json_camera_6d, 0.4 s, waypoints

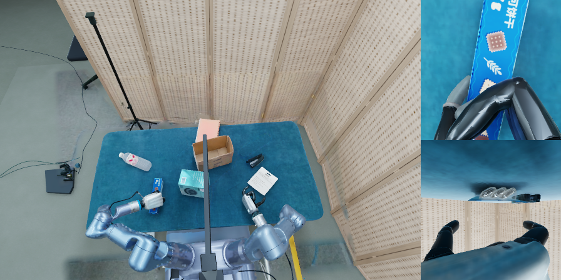R 259 298 1352, 59 -47 66, -79 -51 33, 99, tips 10 72 135, 5 156 140, -8 83 87, -26 81 81, -40 82 67. L -318 339 1391, -14 25 96, 98 -8 17, 41, tips 16 97 112, 33 130 134, 33 87 88, 41 86 64, 54 83 52. Camera 1383, -1 -54 -84
{"right": {"position": [0.259, 0.298, 1.352], "rotation": [-0.179, 0.717, 0.674, -0.791, -0.513, 0.335], "gripper": 0.099, "thumb": [0.010, 0.072, 0.135], "index": [0.005, 0.156, 0.140], "middle": [-0.008, 0.083, 0.087], "ring": [-0.026, 0.081, 0.081], "little": [-0.040, 0.082, 0.067]}, "left": {"position": [-0.318, 0.339, 1.391], "rotation": [-0.117, -0.965, 0.233, 0.983, -0.079, 0.165], "gripper": 0.041, "thumb": [0.016, 0.097, 0.112], "index": [0.033, 0.130, 0.134], "middle": [0.033, 0.087, 0.088], "ring": [0.041, 0.086, 0.064], "little": [0.054, 0.083, 0.052]}}

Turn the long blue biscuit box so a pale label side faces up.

{"right": {"position": [0.259, 0.298, 1.352], "rotation": [-0.178, 0.717, 0.674, -0.791, -0.512, 0.335], "gripper": 0.103, "thumb": [0.010, 0.072, 0.135], "index": [0.005, 0.155, 0.141], "middle": [-0.008, 0.083, 0.087], "ring": [-0.026, 0.081, 0.081], "little": [-0.040, 0.082, 0.067]}, "left": {"position": [-0.321, 0.334, 1.362], "rotation": [-0.263, -0.942, 0.210, 0.947, -0.210, 0.243], "gripper": 0.020, "thumb": [0.016, 0.097, 0.112], "index": [0.033, 0.130, 0.134], "middle": [0.033, 0.087, 0.088], "ring": [0.041, 0.086, 0.064], "little": [0.054, 0.083, 0.052]}}
